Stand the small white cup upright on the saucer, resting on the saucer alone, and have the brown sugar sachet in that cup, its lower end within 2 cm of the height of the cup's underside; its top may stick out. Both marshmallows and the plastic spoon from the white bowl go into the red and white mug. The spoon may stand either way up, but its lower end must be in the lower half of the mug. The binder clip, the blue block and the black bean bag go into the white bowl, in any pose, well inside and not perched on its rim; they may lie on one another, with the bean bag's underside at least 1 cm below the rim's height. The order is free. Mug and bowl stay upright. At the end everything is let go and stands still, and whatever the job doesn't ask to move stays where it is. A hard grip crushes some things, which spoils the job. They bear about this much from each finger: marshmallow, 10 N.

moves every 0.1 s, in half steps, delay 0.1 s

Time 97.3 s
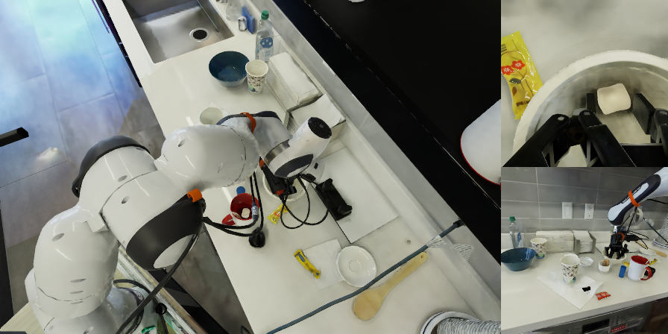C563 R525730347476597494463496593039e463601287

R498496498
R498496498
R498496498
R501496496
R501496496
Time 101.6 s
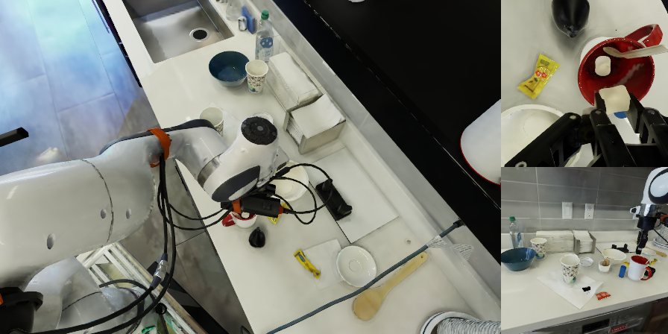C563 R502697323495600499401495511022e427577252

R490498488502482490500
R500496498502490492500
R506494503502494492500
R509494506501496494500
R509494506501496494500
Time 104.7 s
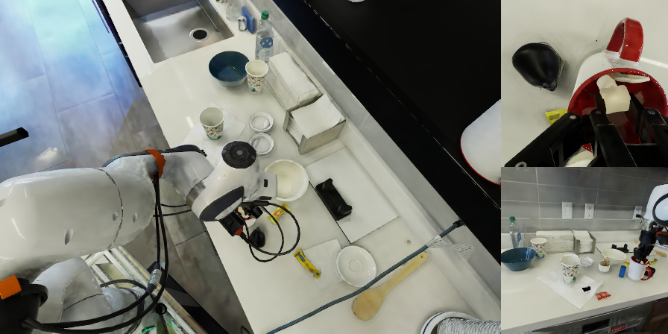C563 R499711320501600500430501572022e428577254

R503522505
R503516505
R503512505
R503510505
R503508505500502502508
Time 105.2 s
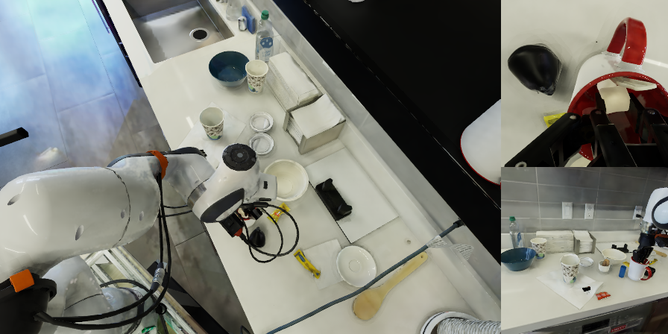C563 R499713320501600500431500572022e429577256

R504506503500502502508
R505502505500500502506
R503500505
hold
hold
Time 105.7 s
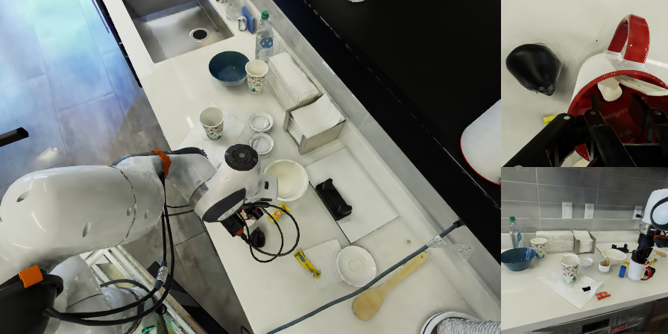C563 R500714320500600500431500573031e431577257

hold
hold
R496498497
R496498497
R496498497
R496498497
R496498497
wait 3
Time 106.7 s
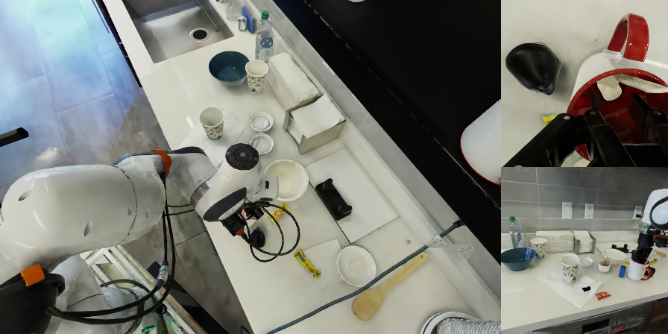C563 R500714320500600500431500573031e431577257

hold
R500484500
R500470500
R497434504
R495404507
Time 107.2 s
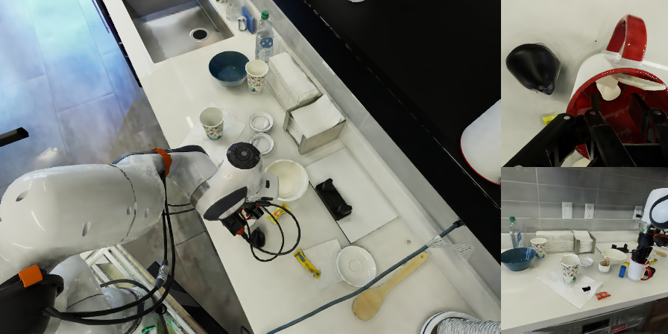C563 R499713320499600499431500572031e430577256

R466412546502504498500
R436432585503508496500
R405470622501512496522
R388500643498516498522
R385520651498516500519
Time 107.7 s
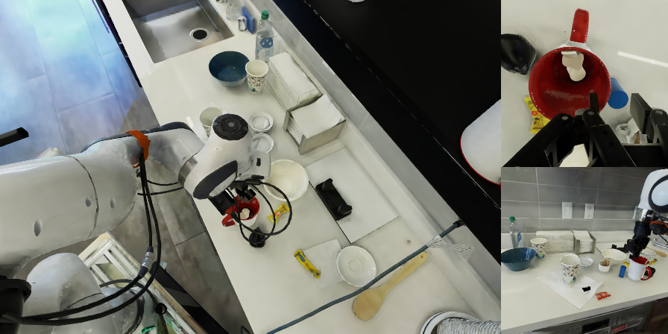C563 R491701332500600500433500574038e424577254

R390532654500516502510
R401542654500518502500
R409548655500518500500
R420550647500516498500
R430552639501514496500
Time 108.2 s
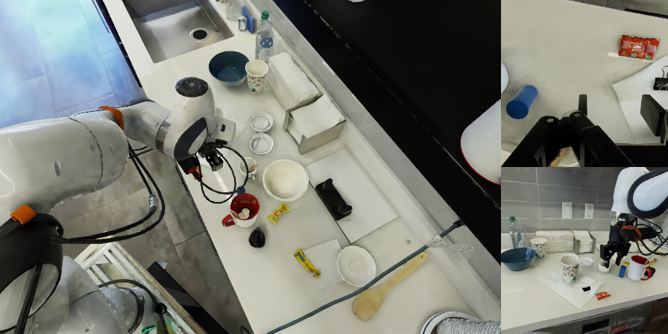C563 R468704358498600499439500579053e427578264

R446548618503514496500
R458544602503512496500
R475536577503510496500
R486528560503508496500
R496520542503506496500
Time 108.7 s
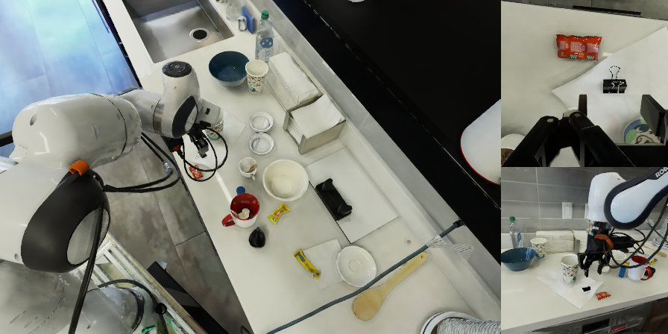C563 R457710375497600498443500582053e434583276

R501514529503504494500
R502512519503504494500
R501510515503504494500
R501508515503504494500
R501508515503502494500
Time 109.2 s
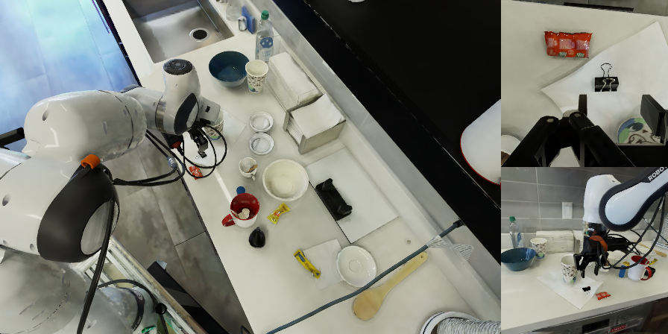C563 R457711377497600498444500583053e435584279

R499508514
R500508510
R501506506
hold
hold
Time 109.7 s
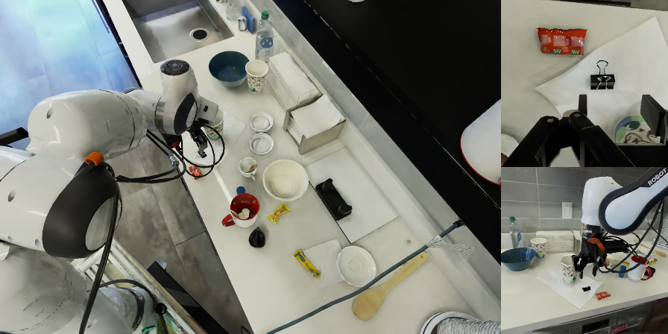C563 R457713379499600500445500583053e435585280

hold
R502498498
R503498496
R503498496
R503498496
R503498496
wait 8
R500516498503496494500
R500532498509492487500
R500556498509492487500
R497574495508496491500
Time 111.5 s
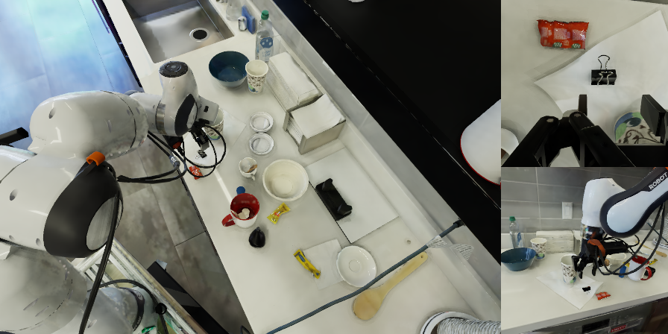C563 R458714379503600502443500582053e436585281

R496578499
R497578504
R499566506
R498556508
R496542509
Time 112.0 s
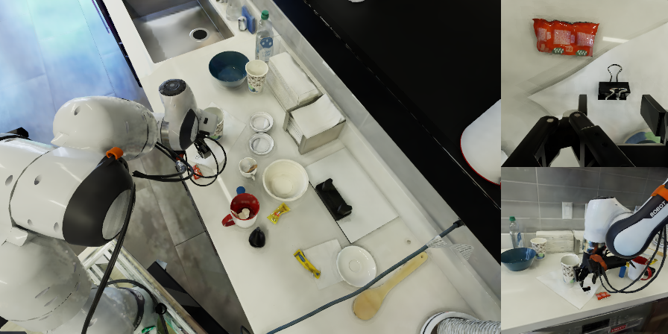C563 R459725378506600504441500581053e438588285

R496532509
R494522509
R496516509
R496512509
R496512509
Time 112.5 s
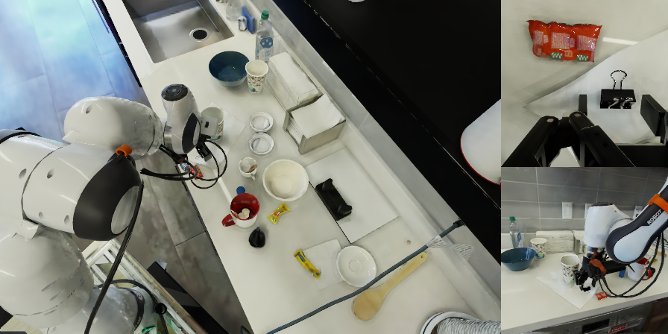C563 R459729378505600504441500581053e439589287

R496512509
R496512509
R496510509
R498508508
R499504506
hold
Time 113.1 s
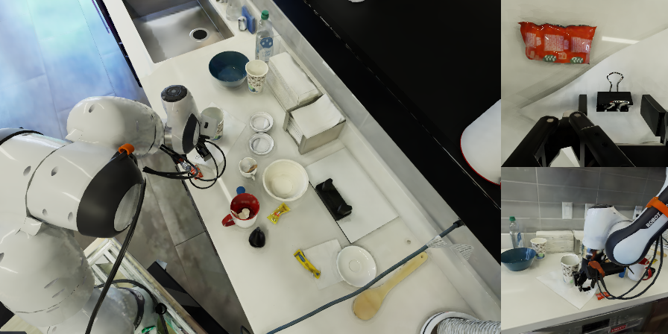C563 R458730379505600504442500581053e440590288

hold
hold
hold
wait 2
R500498498498500500470
R500498498498500500470
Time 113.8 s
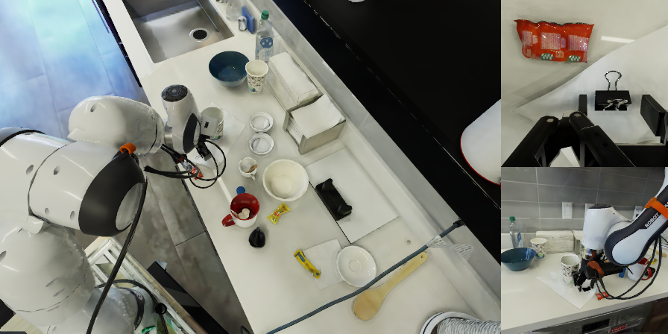C563 R458731380505600505442499581051e440590288

R500498498498500500473
R501498496498500500482
R501500496498500500490
R501500496498500500490
R501500496498500500490
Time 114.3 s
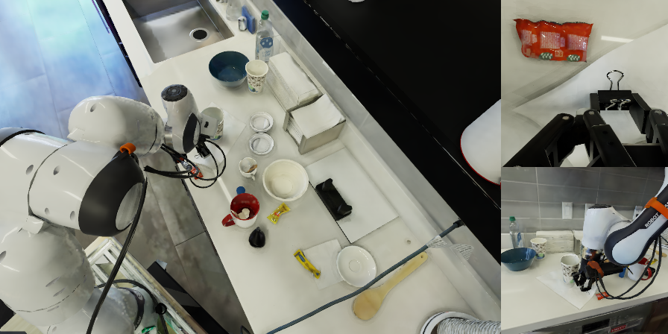C563 R458730380506600505442499581032e440590288

hold
hold
hold
hold
hold
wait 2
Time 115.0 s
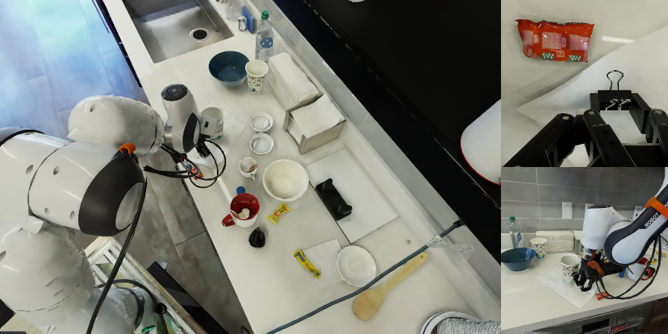C563 R458730380506600504442500581032e440590288

hold
R498482498
R498466498
R500434492
R500408490502502500490
R526394458502522509490
R555394425504540513490
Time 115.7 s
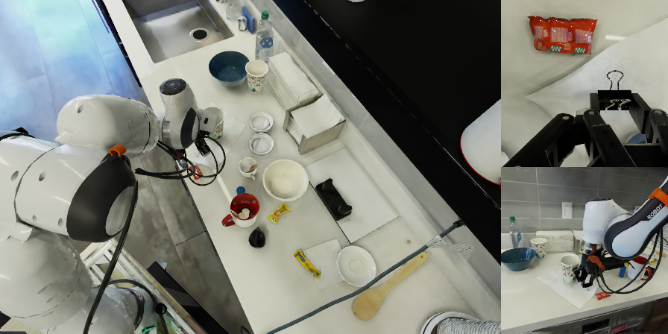C563 R460724379507600503444502583032e438588284

R602410398504556519490
R635428382504564519490
R659448384502564519490
R669464394500560518490
R671480415500558518490
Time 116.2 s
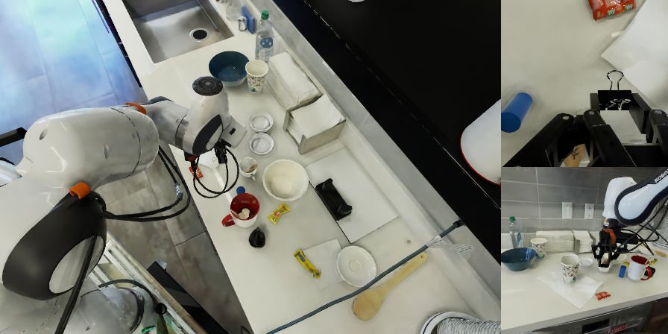C563 R482709362498600501479498598032e436582272

R674490434502560519490
R665504461502558519490
R658518482500558520490
R634530504500552518490
R615536518499546516490
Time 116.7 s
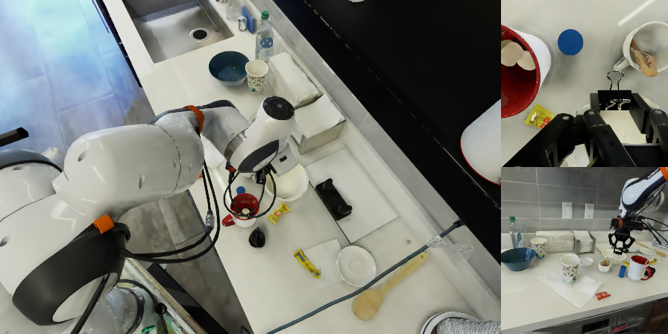C563 R513707347490600502517500599032e445584270

R582534526502534513490
R558528528502524511490
R534518525504514509490
R519508520505508507490
R511504516505506505490
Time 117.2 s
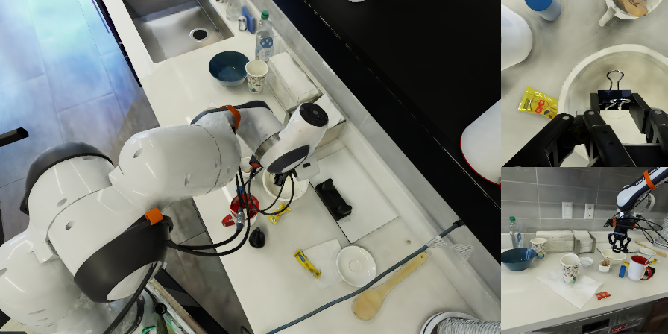C563 R526711347486599501533503594032e455590276

R508502514505504505490
R506502511505504505490
R504502511505504505490
R504504509506502503490
R503504507
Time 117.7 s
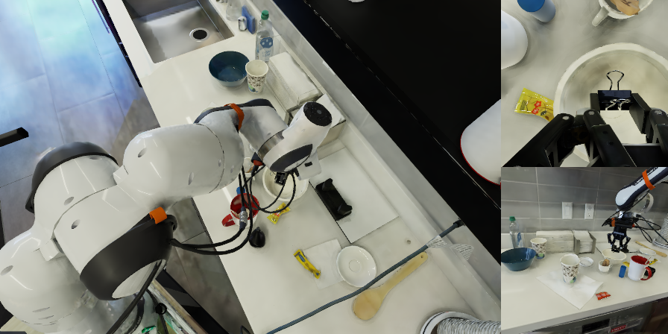C563 R527711349485599503535503593032e456591277

R501504504
R499502504
hold
hold
hold
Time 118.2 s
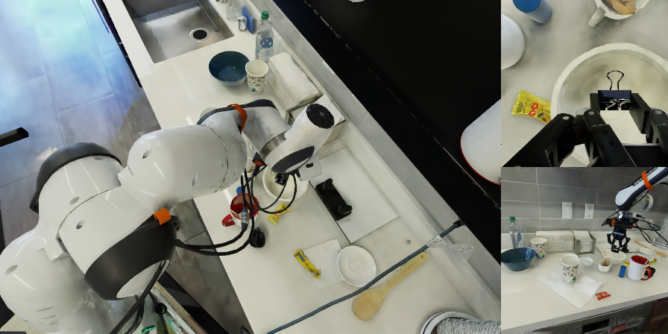C563 R527712349483599504536502593032e457591277

hold
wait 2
R502506500497506495490
R504512501493512493490
R504528503490520490490
R502544500486524487490
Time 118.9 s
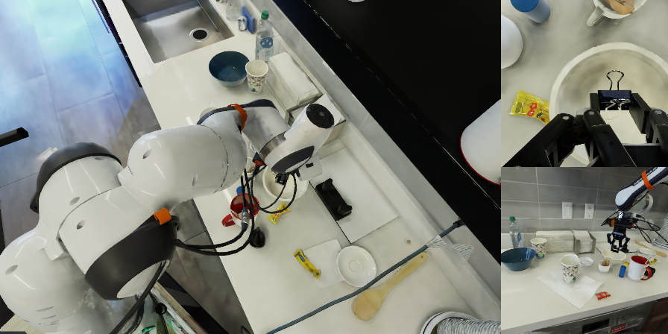C563 R527712350484599504537502593032e457592277

R498562500488518488490
R497572495490512490490
R500568492491508492490
R502562488493504495490
R504548489493504495490
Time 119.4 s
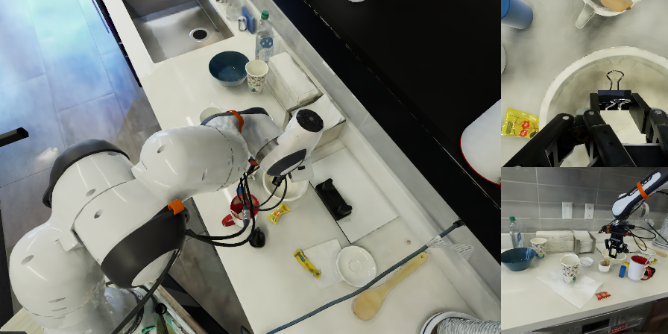C563 R526722351487599502545504589032e459594281

R504538491493502493490
R504528491493502493490
R502520492495502493490
R502514490495502493490
R502508490495502495490
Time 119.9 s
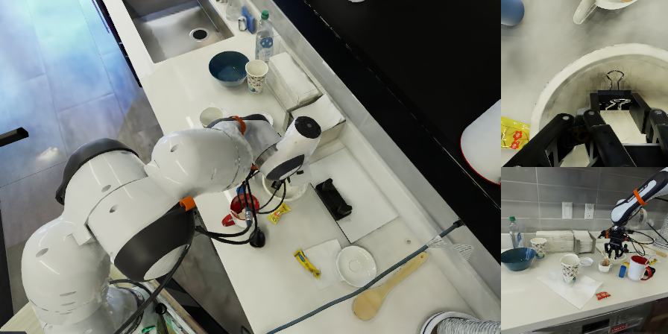C563 R527728351487599502545504589032e461597282

R502506490493502495490
R502504490493502495490
R502504490493502495514
R500504492495502495511
R499504496496502497511
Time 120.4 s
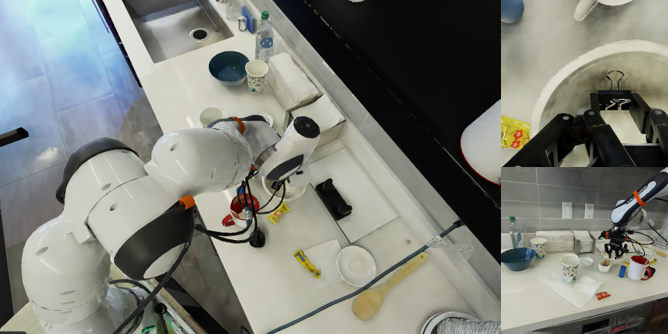C563 R527728350489599501545505589036e461597283

R499502496
hold
hold
hold
hold
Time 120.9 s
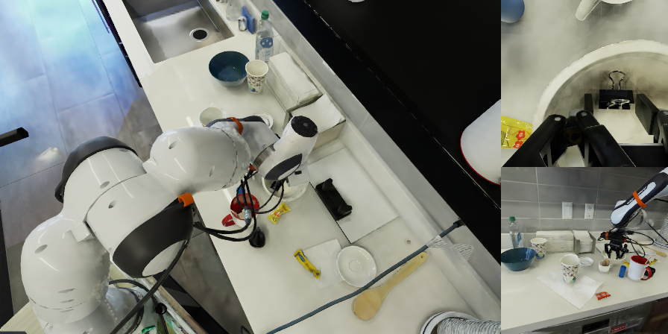C563 R527729350490599499546505589043e460597283

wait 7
R500484500
R500472500
R498438502
R493410503
R455406512496524499517
R417412520493548495517
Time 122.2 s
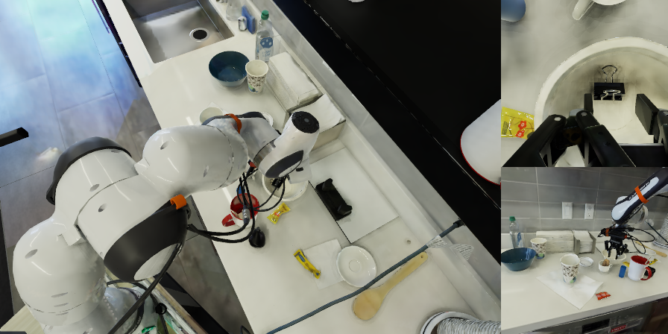C563 R528722351491600501547503588044e457594281

R373428504491564492514
R341444477491572492505
R352456445493570493500
R375462421496568491500
R411472411498558489500
